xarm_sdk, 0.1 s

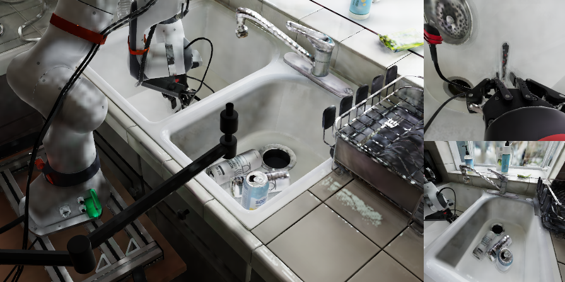R 443 247 -233, 8 0 -100, -43 90 -3, 36. Camera -201 -838 832, 42 58 -70, 81 -58 0
arm.set_servo_cartesian([443.4, 246.9, -232.8, -178.1, 4.1, -154.5])
arm.set_gripper_position(346)

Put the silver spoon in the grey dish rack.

arm.set_servo_cartesian([443.4, 248.1, -235.7, -178.2, 4.1, -154.6])
arm.set_gripper_position(0)
